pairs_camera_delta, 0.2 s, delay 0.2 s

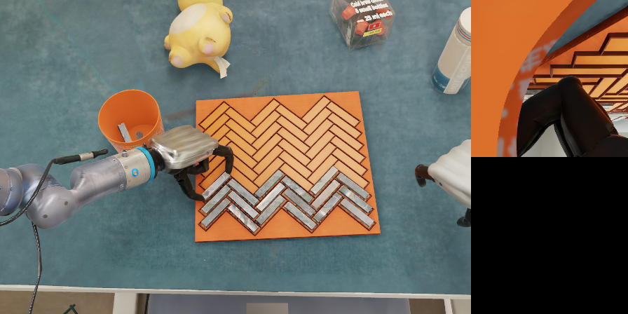R 321 70 808, -22 61 76, -60 -70 39, 71, tips -38 86 122, -51 143 130, -52 80 88, -62 79 67, -76 79 55. L -38 47 916, 54 72 44, 69 -67 28, 61, tips 22 87 123, 39 138 134, 41 76 89, 54 80 72, 68 78 57. Camera 862, -6 -44 -90

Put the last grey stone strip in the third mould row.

R: position x=+0 y=+0 z=+0 grip=+5 thumb thumb_x=+0 thumb_y=+1 thumb_z=-1 | L: grip=+16 thumb thumb_x=+1 thumb_y=-3 thumb_z=+3 index index_x=+0 index_y=+4 index_z=+0
